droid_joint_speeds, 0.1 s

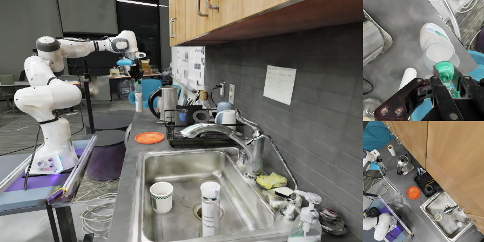R joints -61 -60 81 -96 63 94 -24, 392 524 376, 13 11 -99, -69 72 -1, 24. Camera 374 -1026 556, 20 93 -30, 98 -21 -1

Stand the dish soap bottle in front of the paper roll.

[-0.56, -0.15, 0.34, 0.90, 0.13, -0.07, 0.49, 1.00]
